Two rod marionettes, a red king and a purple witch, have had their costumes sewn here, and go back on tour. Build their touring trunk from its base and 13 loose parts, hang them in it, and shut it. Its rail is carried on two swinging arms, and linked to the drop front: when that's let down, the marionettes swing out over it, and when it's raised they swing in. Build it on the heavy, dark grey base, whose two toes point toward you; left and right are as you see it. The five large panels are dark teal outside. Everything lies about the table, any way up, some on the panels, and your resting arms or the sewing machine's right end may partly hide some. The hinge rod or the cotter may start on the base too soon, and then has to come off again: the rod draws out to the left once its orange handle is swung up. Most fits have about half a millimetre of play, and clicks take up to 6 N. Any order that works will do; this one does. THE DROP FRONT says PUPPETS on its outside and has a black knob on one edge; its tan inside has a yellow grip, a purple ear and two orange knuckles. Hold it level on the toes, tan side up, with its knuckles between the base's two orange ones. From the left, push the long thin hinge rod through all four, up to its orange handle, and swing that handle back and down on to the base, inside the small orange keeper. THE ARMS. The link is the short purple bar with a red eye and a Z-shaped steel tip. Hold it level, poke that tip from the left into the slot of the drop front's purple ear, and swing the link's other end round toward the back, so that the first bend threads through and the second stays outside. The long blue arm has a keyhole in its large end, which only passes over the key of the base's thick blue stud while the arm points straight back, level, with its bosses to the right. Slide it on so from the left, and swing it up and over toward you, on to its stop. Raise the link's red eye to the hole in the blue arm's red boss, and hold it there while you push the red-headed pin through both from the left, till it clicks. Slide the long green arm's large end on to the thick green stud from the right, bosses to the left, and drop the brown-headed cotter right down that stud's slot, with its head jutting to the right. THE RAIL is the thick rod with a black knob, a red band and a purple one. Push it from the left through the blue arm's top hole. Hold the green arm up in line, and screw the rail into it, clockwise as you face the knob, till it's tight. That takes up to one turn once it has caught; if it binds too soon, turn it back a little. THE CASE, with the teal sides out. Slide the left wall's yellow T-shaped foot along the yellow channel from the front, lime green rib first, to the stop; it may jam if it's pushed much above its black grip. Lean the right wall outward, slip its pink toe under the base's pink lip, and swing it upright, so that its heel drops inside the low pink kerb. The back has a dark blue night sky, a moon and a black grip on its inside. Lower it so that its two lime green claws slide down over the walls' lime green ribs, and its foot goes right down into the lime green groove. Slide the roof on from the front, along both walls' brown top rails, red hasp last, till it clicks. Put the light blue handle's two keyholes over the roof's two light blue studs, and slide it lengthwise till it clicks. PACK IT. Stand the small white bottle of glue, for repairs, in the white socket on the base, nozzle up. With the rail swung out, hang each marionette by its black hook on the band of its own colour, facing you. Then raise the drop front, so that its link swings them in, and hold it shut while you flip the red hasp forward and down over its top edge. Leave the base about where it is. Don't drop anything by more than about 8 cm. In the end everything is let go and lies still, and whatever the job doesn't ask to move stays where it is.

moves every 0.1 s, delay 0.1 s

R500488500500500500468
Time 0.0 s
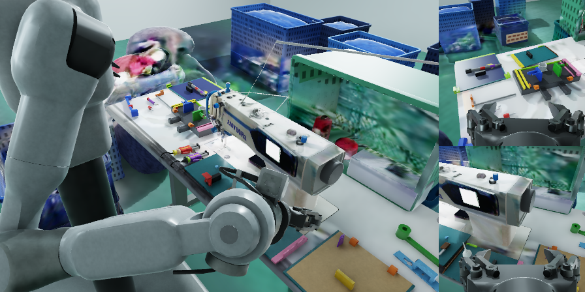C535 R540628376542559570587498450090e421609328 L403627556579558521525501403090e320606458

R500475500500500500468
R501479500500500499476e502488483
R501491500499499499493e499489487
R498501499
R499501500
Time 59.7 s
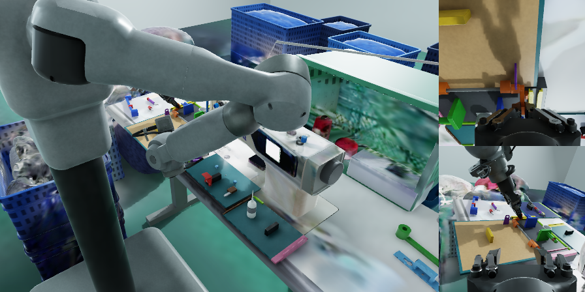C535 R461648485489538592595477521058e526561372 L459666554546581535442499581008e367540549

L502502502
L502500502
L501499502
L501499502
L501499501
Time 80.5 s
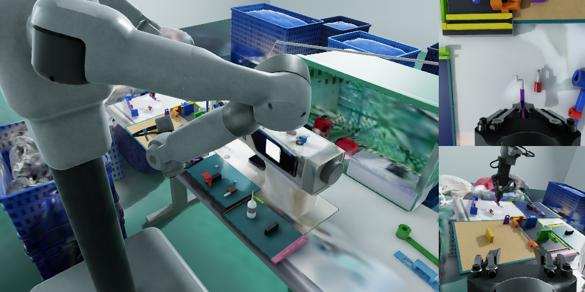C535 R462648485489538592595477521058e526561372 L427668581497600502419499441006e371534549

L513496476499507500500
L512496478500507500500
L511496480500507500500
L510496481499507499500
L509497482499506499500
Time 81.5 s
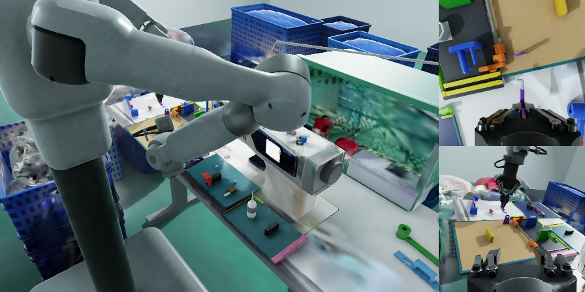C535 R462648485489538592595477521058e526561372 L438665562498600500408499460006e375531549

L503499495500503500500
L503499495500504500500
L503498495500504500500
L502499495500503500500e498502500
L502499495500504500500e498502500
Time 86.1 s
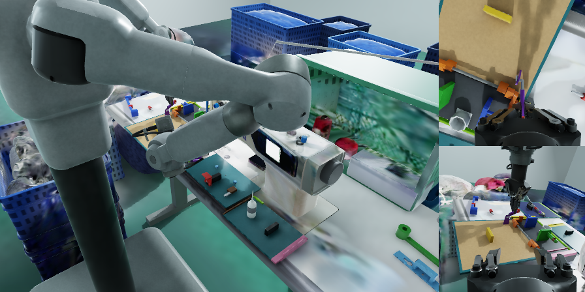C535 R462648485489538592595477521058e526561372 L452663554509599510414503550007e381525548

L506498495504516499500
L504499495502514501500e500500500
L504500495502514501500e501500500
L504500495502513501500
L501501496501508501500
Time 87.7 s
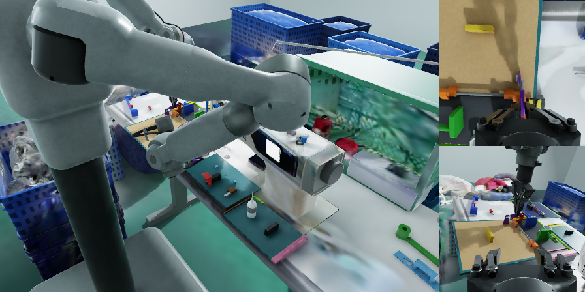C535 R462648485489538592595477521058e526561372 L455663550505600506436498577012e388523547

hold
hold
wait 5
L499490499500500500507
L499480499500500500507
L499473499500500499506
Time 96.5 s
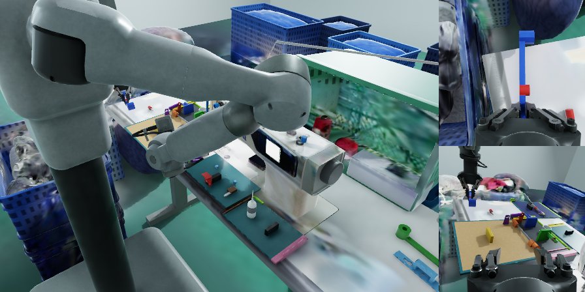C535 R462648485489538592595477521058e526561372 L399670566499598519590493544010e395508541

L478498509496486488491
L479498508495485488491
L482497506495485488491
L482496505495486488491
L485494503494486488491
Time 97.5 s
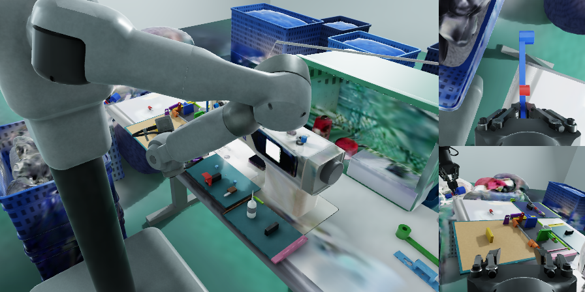C535 R462648485489538592595477521058e526561372 L382667566536593505546478586010e356512542

L493491500492486490491e465505490
L496490499491486490491
L497488500492486490491
L496489498492486490491e476504491
L497489496490487490491e474505490
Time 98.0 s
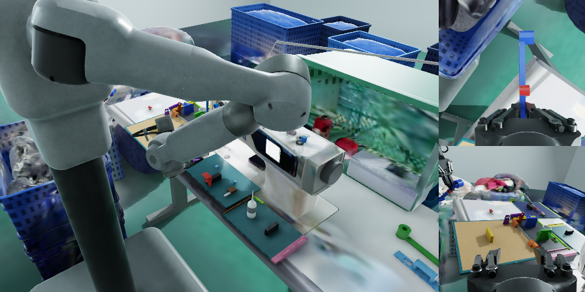C535 R462648485489538592595477521058e526561372 L380662565552586502519486597010e344514539

L500488498490487490491
L500486501491487490491
L500486498491487490491e477503489
L501486497491486490491
L503485499491486490491
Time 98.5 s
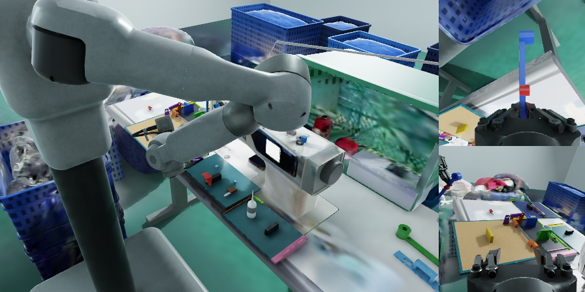C535 R462648485489538592595477521058e526561372 L380655563566575501494503600010e333517534

L504485497490487490491
L505485497490487490491
L505485497490487490491
L505485497490488490491
L505485497490488490491
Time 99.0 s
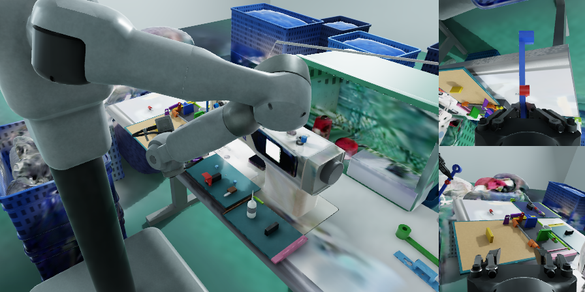C535 R462648485489538592595477521058e526561372 L382648562577563506473524593010e328518531

L505485498490487490491e489502493
L506486498489487490491e488503492
L508486499490487489491
L508486499490488489491
L507487498489488489491
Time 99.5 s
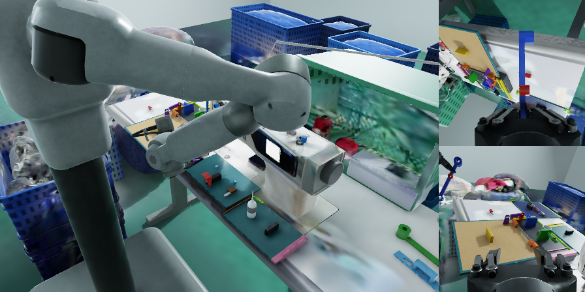C535 R462648485489538592595477521058e526561372 L385640562585550515459546579010e324518529

L508488500490488489491
L509489499490488489491
L511490499489488489491
L512491500489488489491
L508495499494493493491e494505497
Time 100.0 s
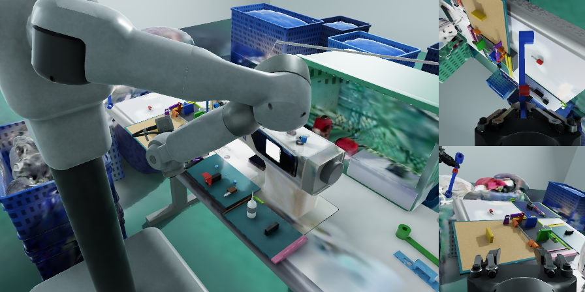C535 R462648485489538592595477521058e526561372 L389634563589536527455567559010e323520528

L503498498498498498491e495502497
hold
hold
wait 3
L506498501496495495491
L511496502491490490491
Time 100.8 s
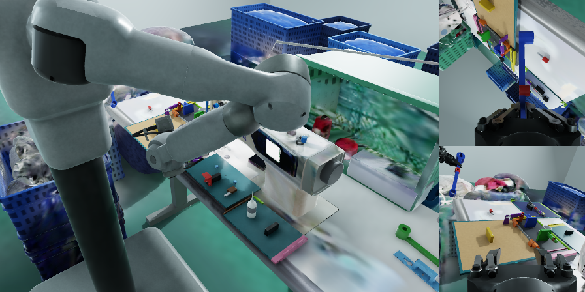C535 R462648485489538592595477521058e526561372 L391633563589533531455572553010e322522527

L518498499489489488491
L520499500489489489491
L523501500488489489491
L525502500488489489491
L529504499488489489491
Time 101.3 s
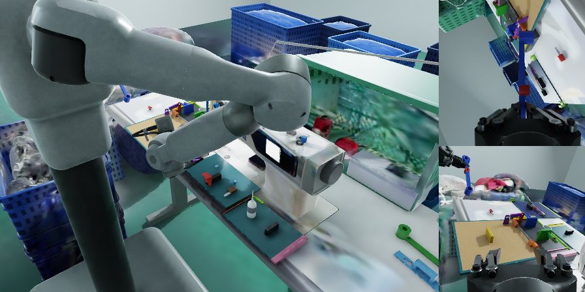C535 R462648485489538592595477521058e526561372 L399633565587524543461587529010e321528528

L532506500488489489491
L537507501488489490491
L538508501487489491491
L526503500492493494491
L526503500493493495491
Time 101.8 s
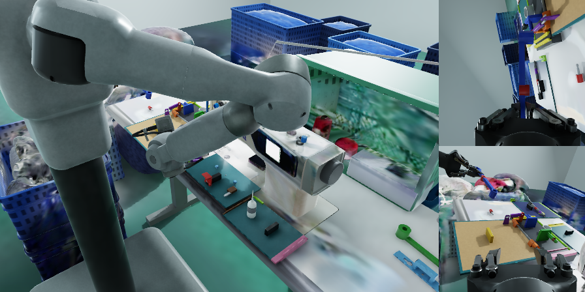C535 R462648485489538592595477521058e526561372 L413637566581521555473596503010e323539531

L529507503490490495491
L529504499492494494491
L528503500491493495491
L530508503488490496491
L529502499492493496491
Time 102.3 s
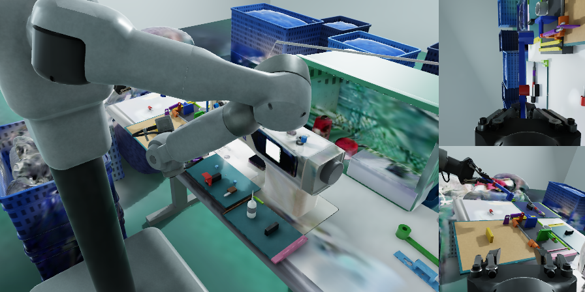C535 R462648485489538592595477521058e526561372 L425641568573526563480597484010e325547532

L527503501492492497491
L530508504488489497491
L538505501486489495491
L535504502486488496491
L531505503485488497491
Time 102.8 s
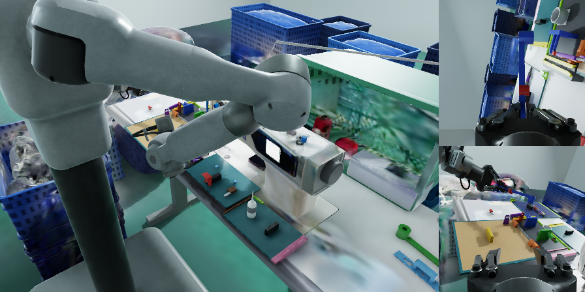C535 R462648485489538592595477521058e526561372 L439645569562536569490592461010e331558534

L531504503485489497491
L526504504486489497491
L525505504486488498491
L521506505485488498491e534495517
L522502506487489498491
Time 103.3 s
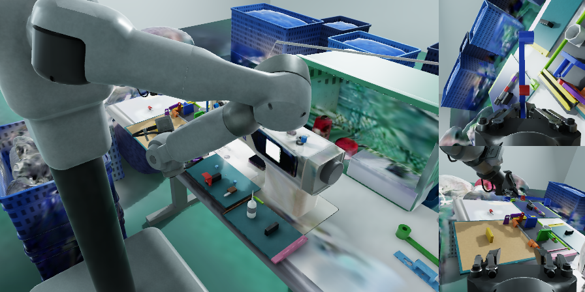C535 R462648485489538592595477521058e526561372 L451650570549554569505577436010e342565538

L518504506486489499491
L518506504486489499491
L515506506486489499491
L513507505485489499491
L512507506485489499491
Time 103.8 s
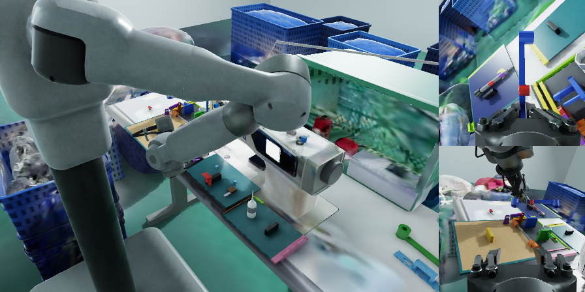C535 R462648485489538592595477521058e526561372 L458654571537571560521556420010e354563543

L512507506485489499491
L510508505485489500491e520490507
L509507506485489500491e520489506
L510507506485489499491
L509508506485489499491
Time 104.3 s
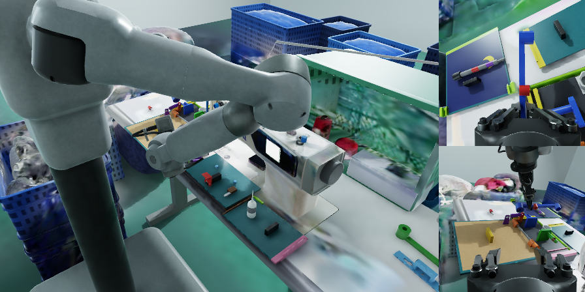C535 R462648485489538592595477521058e526561372 L463659572528586543538531413010e363559546

L507509504486490500491
L506507505488491500491
L503506504491493500491
L502504504493495500491
L502505502493495500491e512489503
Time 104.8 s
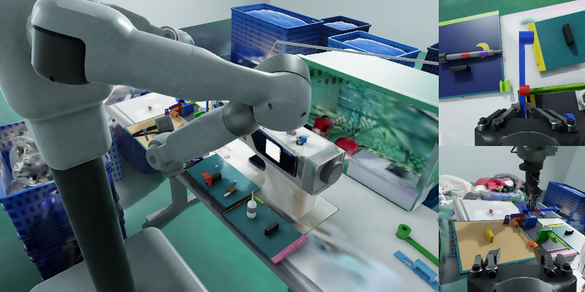C535 R462648485489538592595477521058e526561372 L466663572524593528551513415010e369556547

L503504502493495500491
L503504503494495500491
L503505502493495500491
L503504500494496500491e513489502
L501501502497498500491e509490502
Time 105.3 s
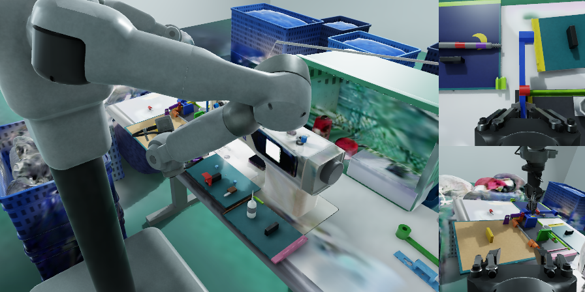C535 R462648485489538592595477521058e526561372 L467665572522596517559500419010e374553548

L500500502
hold
hold
hold
L502499498500500500507
L503499496
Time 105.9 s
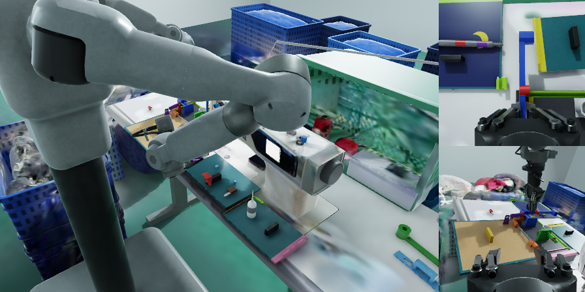C535 R462648485489538592595477521058e526561372 L467666573522596515560499420010e376550549

L505499495
L505499494e510486501
L504499494e512483502
L503499496
L503500495
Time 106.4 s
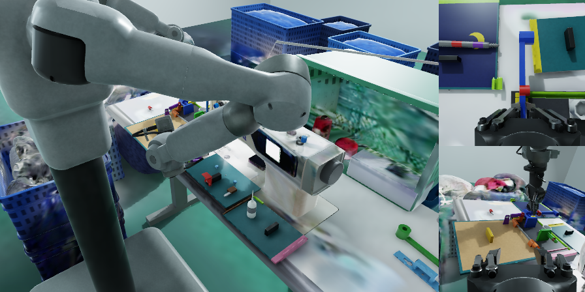C535 R462648485489538592595477521058e526561372 L468665571522596516560499420010e379547549

L504500494
L504500494e510488500
L503500495e509488500
L502499498
hold
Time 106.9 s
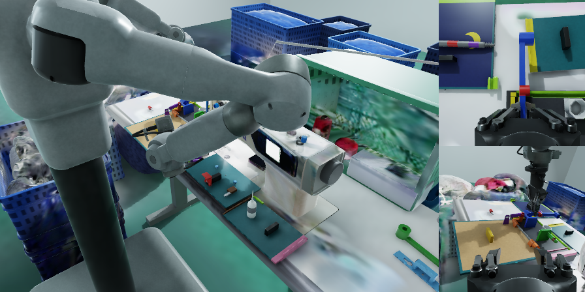C535 R462648485489538592595477521058e526561372 L470665569522596516560499420010e382544549

hold
hold
L503500495
L507500491
L509500488
L508500489e512491499
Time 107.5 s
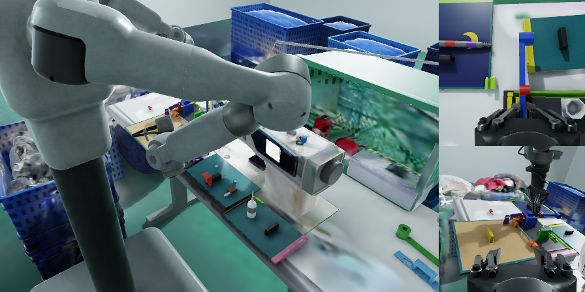C535 R462648485489538592595477521058e526561372 L471665567522596516560500420010e383543549

L505500492e511489499
L504500495
L503500495
L503500496
L503500496e508491499
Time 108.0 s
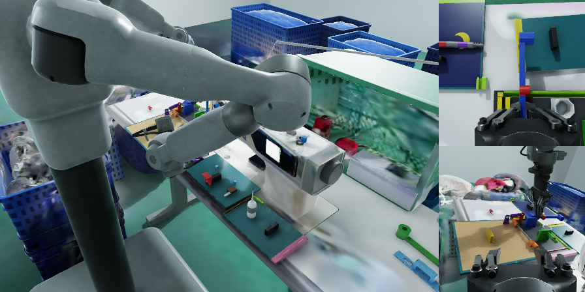C535 R462648485489538592595477521058e526561372 L473665564522596516560499420010e387541549

L503500495e511489498
L503500496
L502500496
L502500496
L501500498
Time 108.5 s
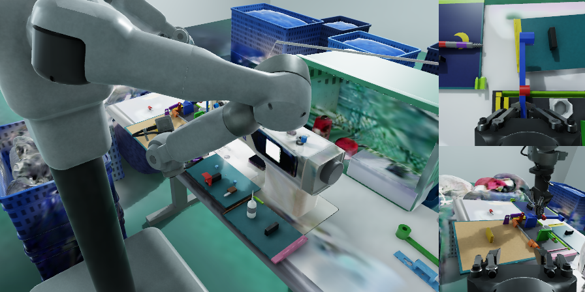C535 R462648485489538592595477521058e526561372 L474665564521596516560500420010e390538548

L500500500
Le505492499
Le505492499
hold
hold
hold
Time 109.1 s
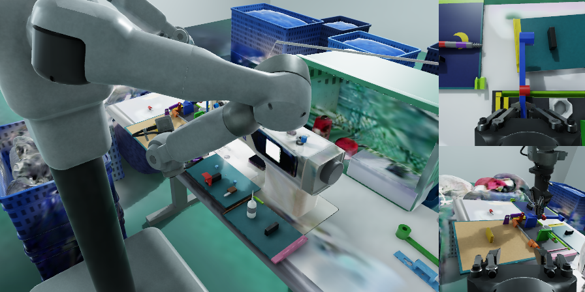C535 R462648485489538592595477521058e526561372 L474665564522596516560499420010e390536548

L499499498503500495500
L499497497506500491500
L499495496507500489500
L499495496507501489500
L498495496507501489500
L498496496507500490500
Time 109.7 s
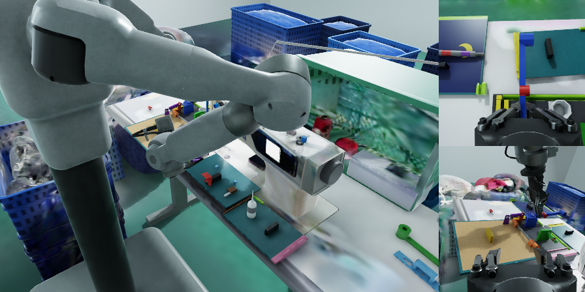C535 R462648485489538592595477521058e526561372 L474664564536590525560499420010e383537549

L498496496507500490500
L498497496507500490500
L497497496507500489500
L497497496507500489500e483514499
L497497496507500490500e484515499
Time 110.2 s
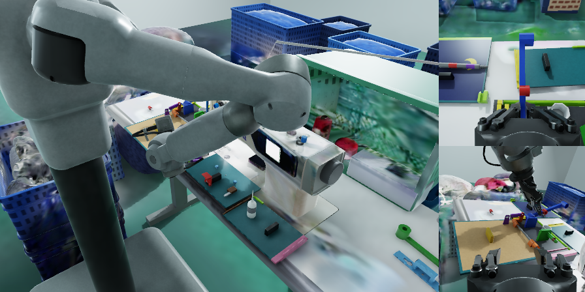C535 R462648485489538592595477521058e526561372 L474660564553575539560499420010e374540549

L497497496507500490500
L497497496507500490500
L497498496507500490500
L496498496508501490500
L496498496508501489500
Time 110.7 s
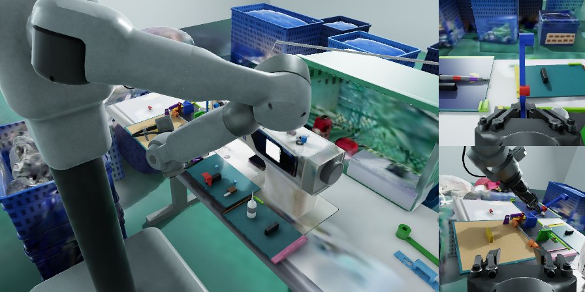C535 R462648485489538592595477521058e526561372 L473658564565560548560499420010e370546549

L496498496507500489500
L496499497507500490500e493522496
L497499497508500490500e490525495
L496497497507500490500
L494496495504500494500
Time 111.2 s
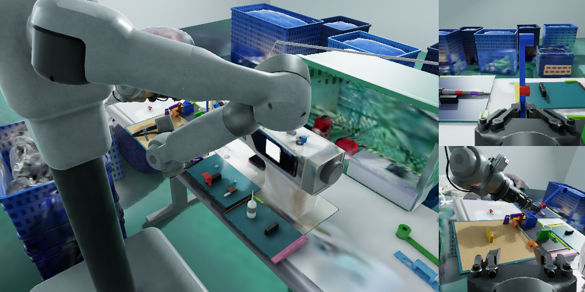C535 R462648485489538592595477521058e526561372 L472656563575538555559500419010e368555547

L493495494e482507496
L491495493e476505495
L489496492
L489499491
L489501491
